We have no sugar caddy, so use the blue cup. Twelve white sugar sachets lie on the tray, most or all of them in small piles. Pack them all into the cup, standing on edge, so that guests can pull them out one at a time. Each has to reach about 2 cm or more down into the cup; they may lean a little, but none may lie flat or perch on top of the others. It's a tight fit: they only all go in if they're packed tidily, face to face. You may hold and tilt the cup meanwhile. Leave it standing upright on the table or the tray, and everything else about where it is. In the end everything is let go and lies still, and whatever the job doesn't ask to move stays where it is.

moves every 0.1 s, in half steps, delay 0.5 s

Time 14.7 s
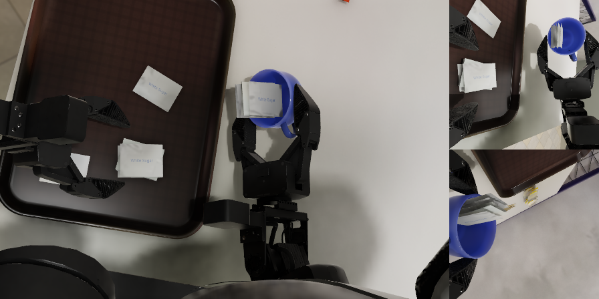C570 R583688309502509600550414507085e601643169 L533704282582558495494499400078e448629214

L512536498
L506538500
L502530499
L502520499
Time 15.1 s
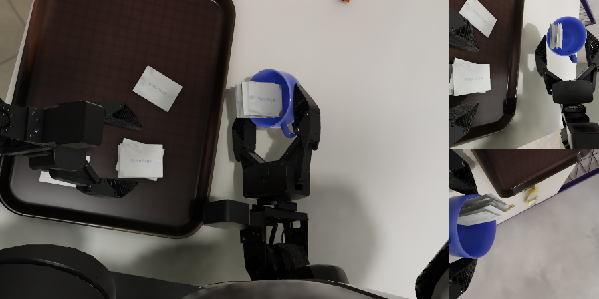C570 R583688309502509600550414507085e601643169 L539707282582557497496500400072e451631215

L503510501500500500482
L502506499500500500482
L504502499502500499472
L504502499500500500481
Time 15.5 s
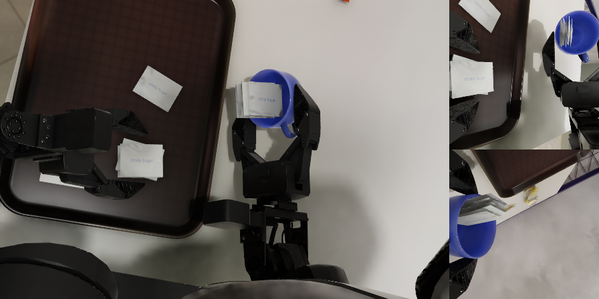C570 R583688309502509600550414507085e601643169 L540713282582557497497500400070e453634215

L501500497500500500488
L501494497498500501488
L499496496500500500505
L496496499500500500505
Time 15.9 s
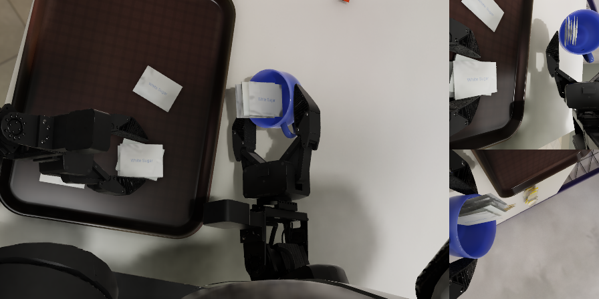C570 R583688309502509600550414507085e601643169 L540715282582557497497500400054e454635216

L484500501500500500505
L475500502
L471504501
L475502500
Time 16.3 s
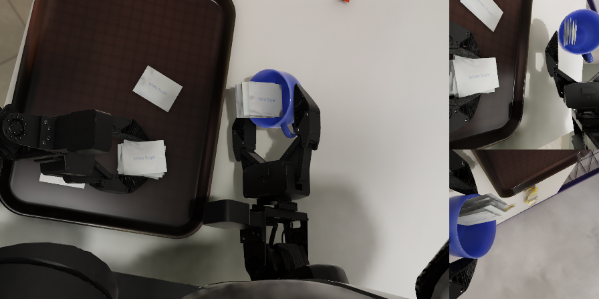C570 R583688309502509600550414507085e601643169 L541714282582557497497500400051e454634216

L483506499500498500491
L492510501500500500491
L496510499500514500491
L499504498500528500495
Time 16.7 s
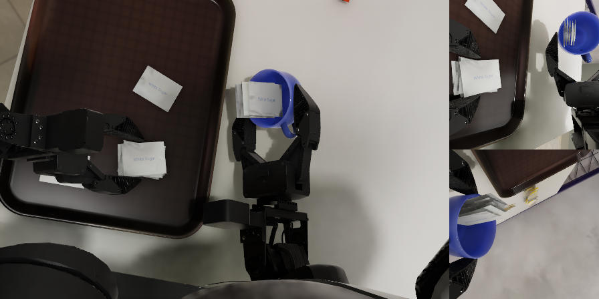C570 R583688309502509600550414507085e601643169 L537714282582557497497500400056e453633216

L498504501501524502486
L499504503501518502486
L498502501498510501487
L498500501
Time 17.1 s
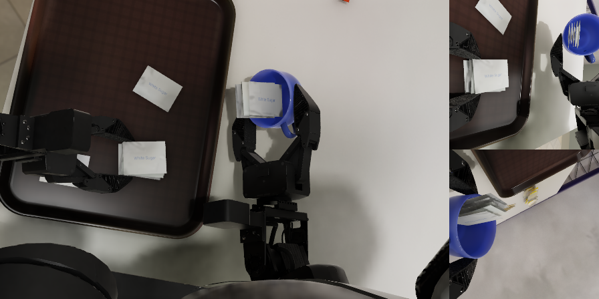C570 R583688309502509600550414507085e601643169 L535714282582557496495500400050e452633217

L498494501
L499488498
L500472500
L500460500
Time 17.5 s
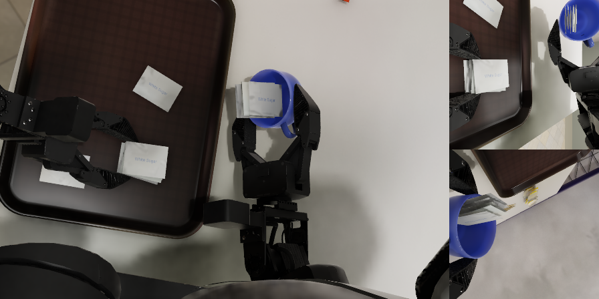C570 R583688309502509600550414507085e601643169 L535714281581557484480500402049e452635224

L498454501
L498456501
L498474501
L500490500
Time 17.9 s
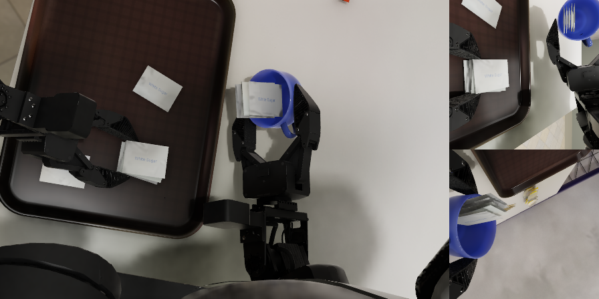C570 R583688309502509600550414507085e601643169 L535712281580557483480499402049e451633224

hold
hold
hold
L507488508503496503490
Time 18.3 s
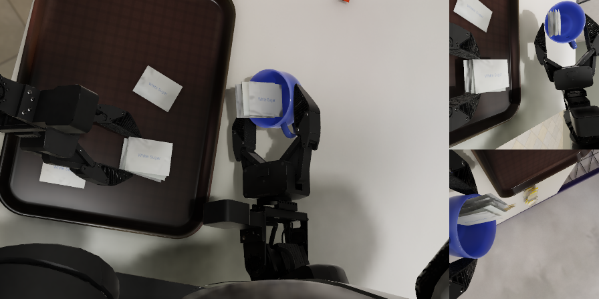C570 R583688309502509600550414507085e601643169 L535705282581557483480499402049e448631223

L515474518504492507490
L534442537507486515490
L547420552509482520490
L560396560513480521490
L563392563514480523490
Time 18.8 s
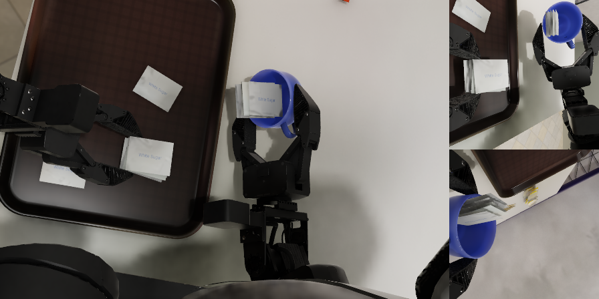C570 R583688309502509600550414507084e601643169 L535704282580557483480499402049e448630223

L576412550512486517490
L583432540510490511490
L580472519503496509490
L577494508501502510490
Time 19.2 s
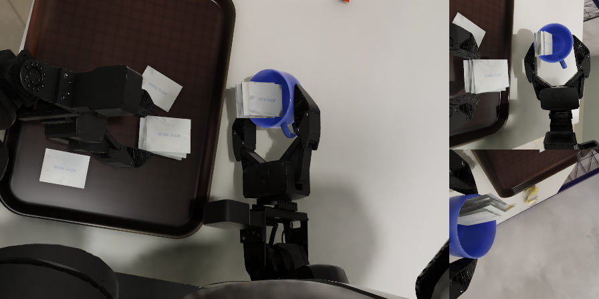C570 R583688309502509600550414507084e601643169 L542691291572570497495501400049e449631226

L562510502501502510490
L553512501501502508490
L547516501
L546514504
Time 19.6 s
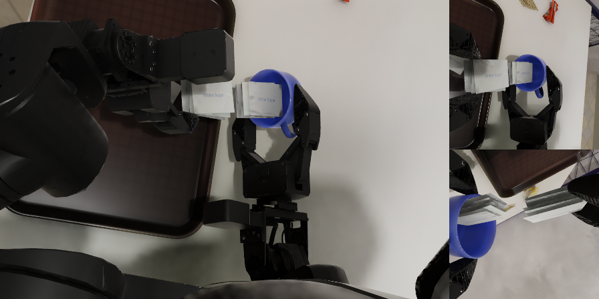C570 R583688309502509600550414507084e601643169 L553680300563577507504506400049e455636238

L539516504
L535514505
L534514506
L534514506
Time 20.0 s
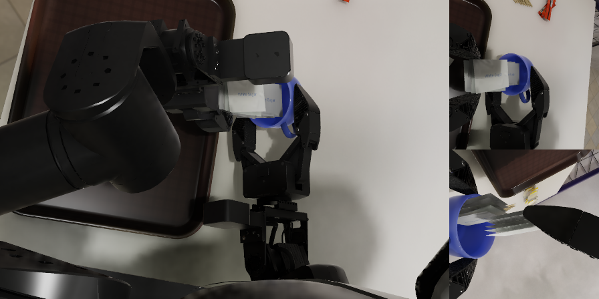C570 R583688309502509600550414507084e601643169 L565682301558581507504506400049e466640252

L525510504
L518506502
L509502503501500502514
L504502501501500502513e513506494
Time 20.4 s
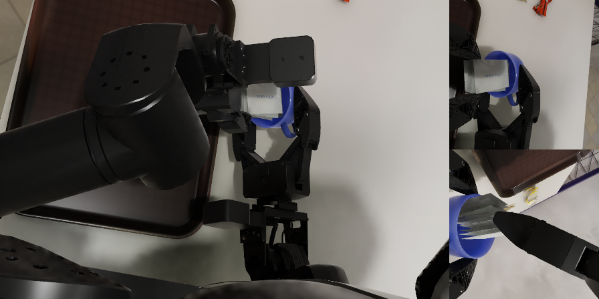C570 R583688309502509600550414507084e601643169 L572685301558581507503506400049e472642254

L503500501502500499511e508506491
L503504497499500498505
hold
hold
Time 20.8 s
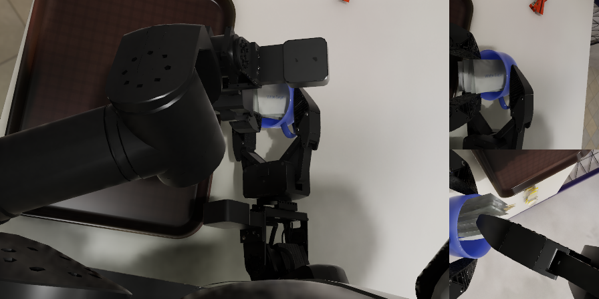C570 R583688309502509600550414507084e601643169 L575686302557582507503506400050e475643255

hold
hold
L490494501
L480488498
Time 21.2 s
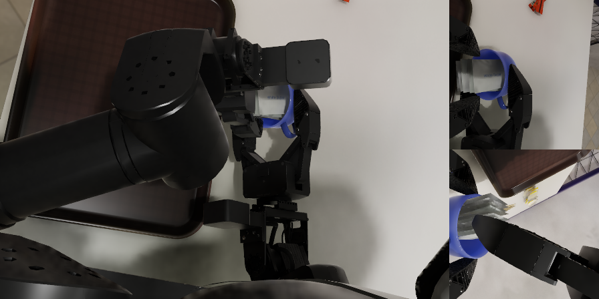C570 R583688309502509600550414507084e601643169 L576686302558581507503506400061e476644255

L464478493
L450474489
L441488499497510497506
L437506507495518491506
L424538526492526484509e436476454
L420562533489534479506
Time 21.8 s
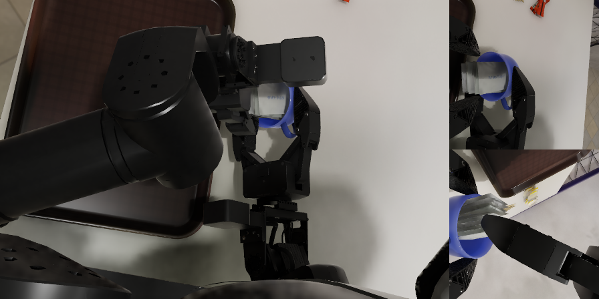C570 R583688309502509600550414507084e601643169 L572684302558581507503507400061e472642253

L411576543487536479508
L408578546487536479505
L418570545487534481507
L431564538487530481505
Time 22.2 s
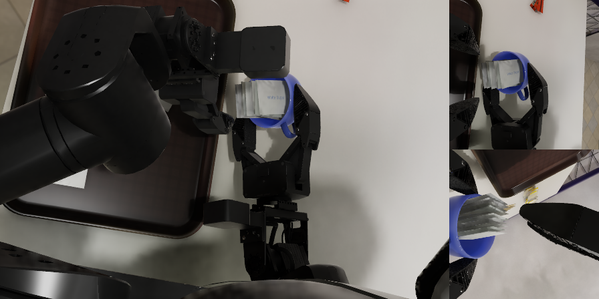C570 R583688309502509600550414507084e601643169 L563683302563578499492505400066e463639250

L458546525491522486500
L474532517493512492500
L492512509496506495500
L499504503
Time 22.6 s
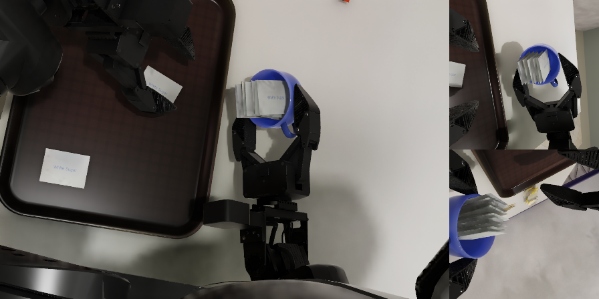C570 R583688309502509600550414507084e601643169 L546697309571564471462501408075e460636254

hold
L503500497
L503500497
L503500497
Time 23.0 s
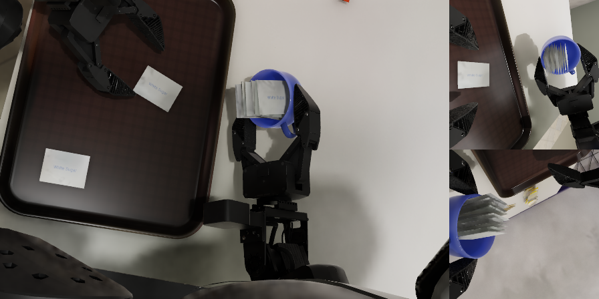C570 R583688309502509600550414507084e601643169 L540703312572557460452500412078e467636263

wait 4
L502508499
L503518497501500502500
L507532496502498506489
L509540497504498505489
L507542496501498504487
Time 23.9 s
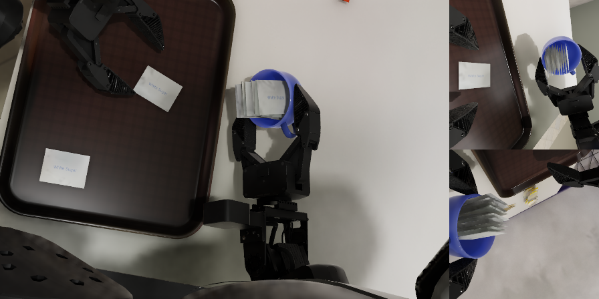C570 R583688309502509600550414507084e601643169 L540704313572557460451500413078e469636264

L505540496501498502492
L502528499
L500518500
L499508503501500502490
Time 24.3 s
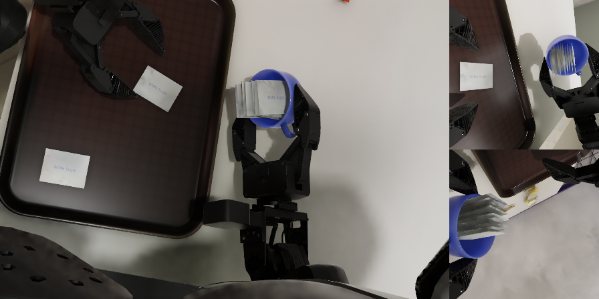C570 R583688309502509600550414507084e601643169 L541708312571559461452500412074e470637264

L501504502500500500490
L501502502500500500482
L500502500500500500486
L497504499501500502483
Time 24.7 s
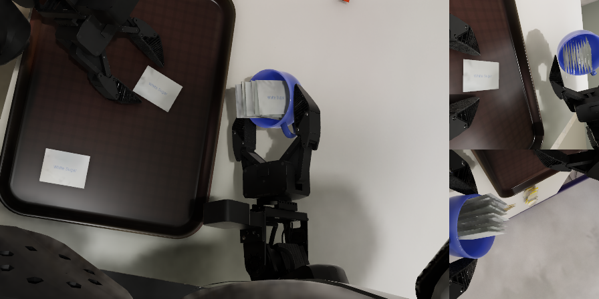C570 R583688309502509600550414507084e601643169 L542714311571560462452500412064e473638265

L497504499499500503487
L497502499499500503488
L497500499498500501489
L497494499
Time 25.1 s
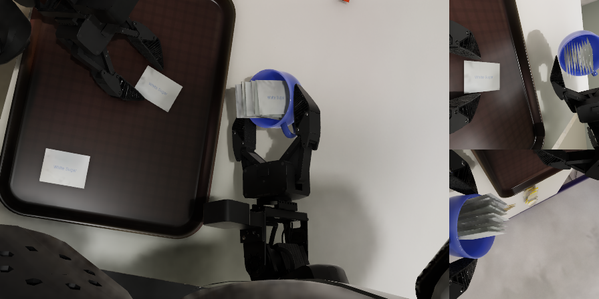C570 R583688309502509600550414507084e601643169 L542715312571559461452500412051e474638266

L497490499
L498472501
L498458501e461490486
L499452503e459486486
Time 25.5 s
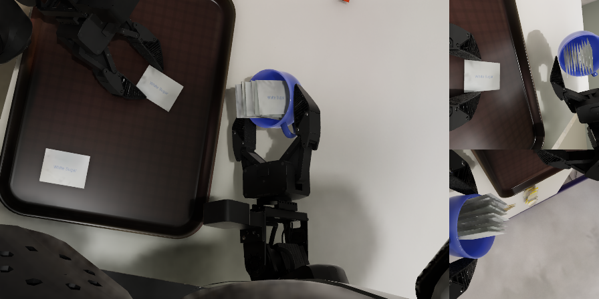C570 R583688309502509600550414507084e601643169 L542714312570560461452500412048e474638266

L497456499
L499474496
L498490501
hold
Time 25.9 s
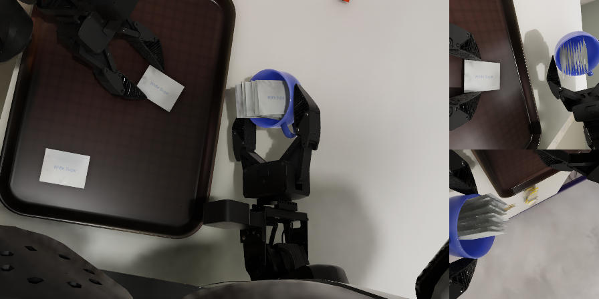C570 R583688309502509600550414507084e601643169 L542711312570559461452499412048e472638265

hold
hold
hold
hold
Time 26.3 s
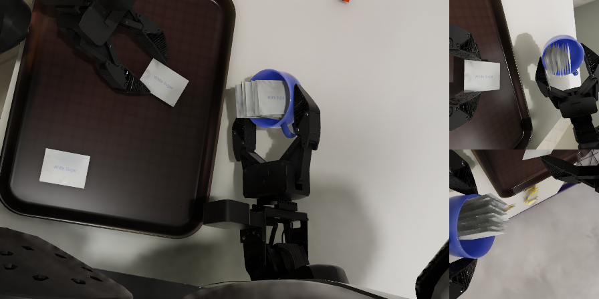C570 R583688309502509600550414507084e601643169 L542705312570560461452499412048e466636263

hold
L506484494503492503490
L511470490504484507490
L519446475508474512490
L515456476507480508490
L521438463508476510490
L530420464508458518490
L543396452513456519490
L530430463510474511490
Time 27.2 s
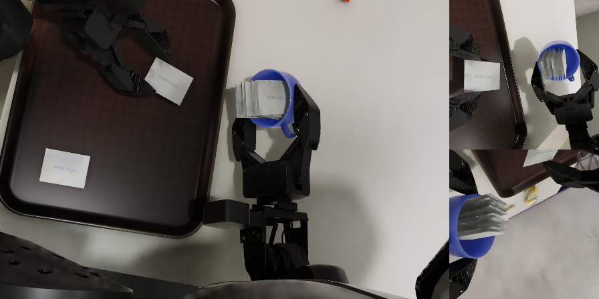C570 R583688309502509600550414507084e601643169 L544701311571563469461499408048e461634258

L535436465509478508490
L539432472509464514490
L571446472507478508490
L584476486504494505490
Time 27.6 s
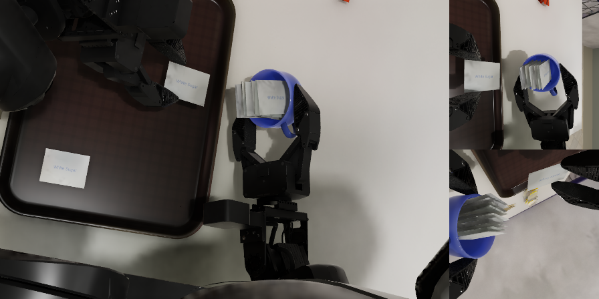C570 R583688309502509600550414507084e601643169 L548688306569572491485501401048e451631248

L571504497501500510490
L556512502500502513490
L547516501499502511490
L542518505500500506490
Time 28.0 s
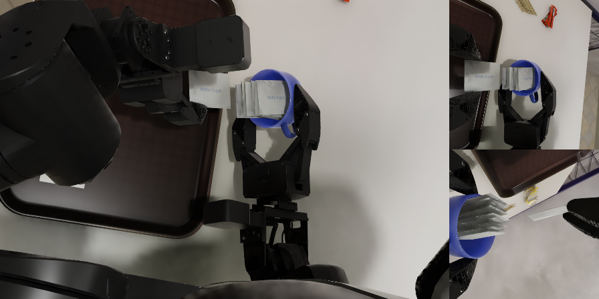C570 R583688309502509600550414507084e601643169 L556674300561579511509507401048e456634249

L539518504499500504490
L535516503500500506490
L533514504500500506490
L532516495499500509490
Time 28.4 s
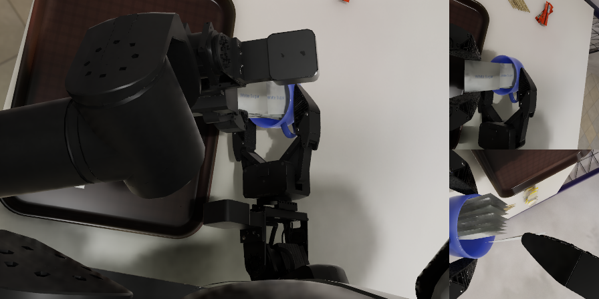C570 R583688309502509600550414507084e601643169 L568676300555583511509507401048e469638261

L525514494498500507490e556524485
L521512493
L511508494499500503515
L503504497501500502515
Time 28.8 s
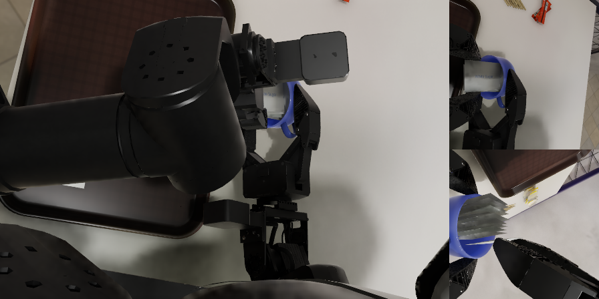C570 R583688309502509600550414507084e601643169 L575679302553584511509508401048e478640264

L501504497500502500512
L500504500500500500505
L498504501
hold
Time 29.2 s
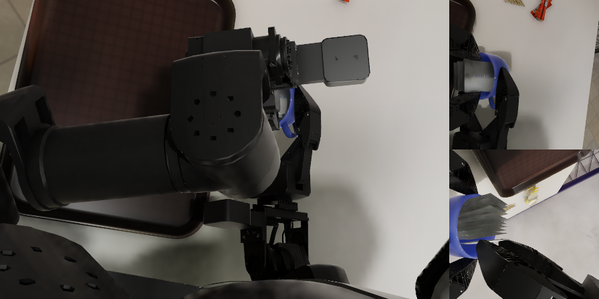C570 R583688309502509600550414507084e601643169 L578680302550586511509508401048e486643262

hold
hold
hold
L489494498
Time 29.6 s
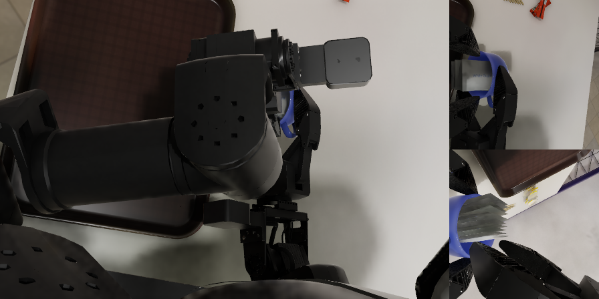C570 R583688309502509600550414507084e601643169 L579681302550586511509507401061e487644262

L480488496
L460476494
L444468491
L423486486498504494506
L412510477498506488506
L393534471495504485507
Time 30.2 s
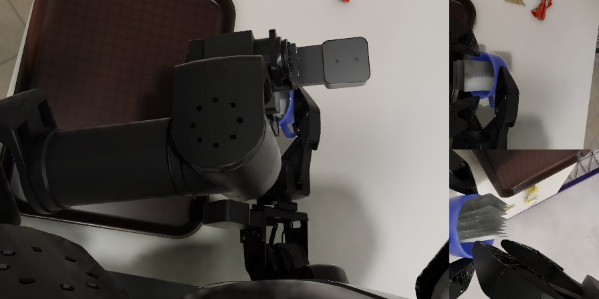C570 R583688309502509600550414507084e601643169 L577680301550586511509508401061e485644261

L384546467494506481505
L375552473494504481505e422454330
L367556475495502485500
L368560473495504485505
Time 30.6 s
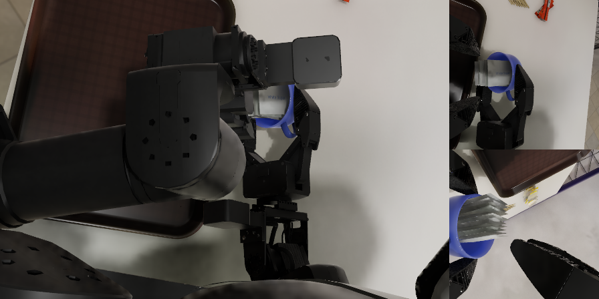C570 R583688309502509600550414507084e601643169 L567676299553584509505507400063e475643253

L372560469495506485500
L372560469495504485505
L375558468494506483500
L384556467493506485500
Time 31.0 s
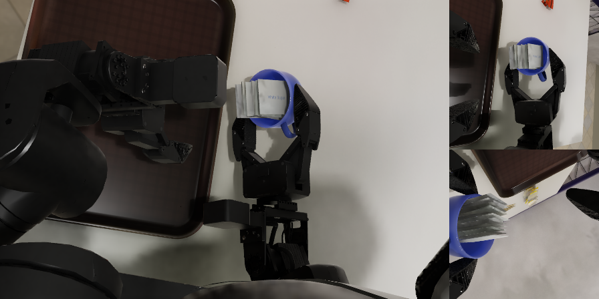C570 R583688309502509600550414507084e601643169 L545685290567574500497504400071e458637220

L392552473494506487500
L424536481495504491500
L449524492496502495500
L477508499
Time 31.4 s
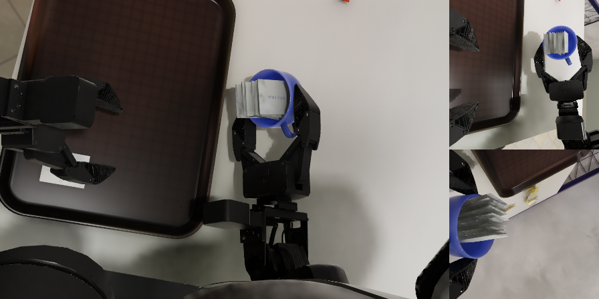C570 R583688309502509600550414507084e601643169 L522696283577564494490502401076e451629208

L492504501
hold
hold
L503506501
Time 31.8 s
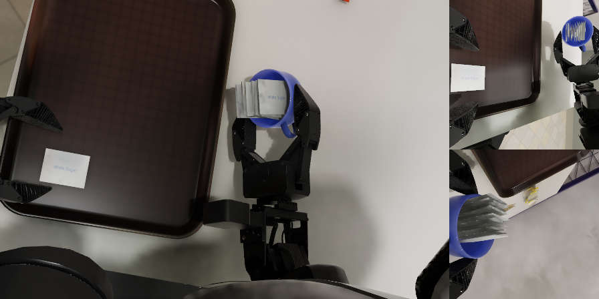C570 R583688309502509600550414507084e601643169 L507703279581557489487500401076e449628210

L504516501
L508530497500502500491
L509538497500502500491
L510540499500500500489
L508538499500500500493
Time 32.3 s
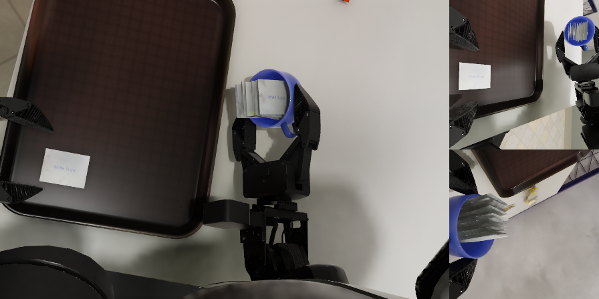C570 R583688309502509600550414507084e601643169 L505704279581557489486499401076e449628211

L504526501
L501516502
L501508502502500499489
L501502502499500498489
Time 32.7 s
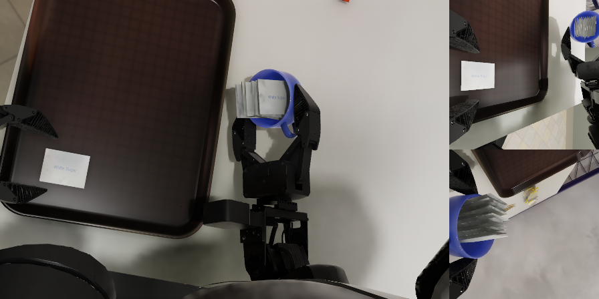C570 R583688309502509600550414507084e601643169 L507710278581557488485499401069e451631213

L501500502499500498482
L500502500500500500486
L499502498501500502483
L499502498499500503487
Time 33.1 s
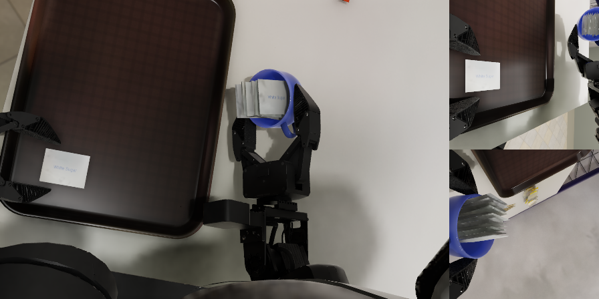C570 R583688309502509600550414507084e601643169 L507715278581557488485500401062e452633216

L499502498498500501488
L497500499500500500489
L497494499
L497488499
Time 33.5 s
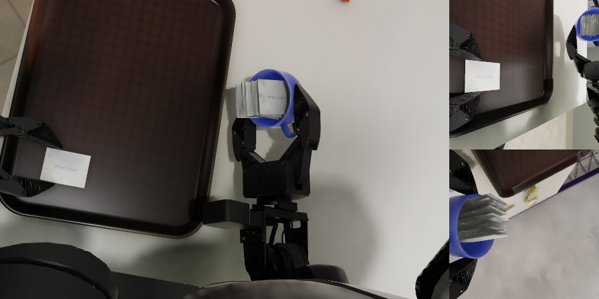C570 R583688309502509600550414507084e601643169 L508714278582557488485500401048e453633216

L498470501
L501456502
L499450504
L499452503
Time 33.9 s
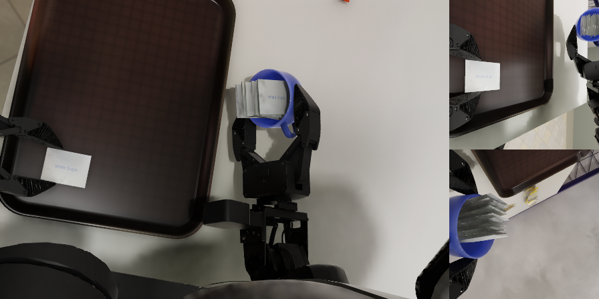C570 R583688309502509600550414507084e601643169 L508714278581557488485500401048e452633216

L499470503
L501488502
L501496502
L501496502
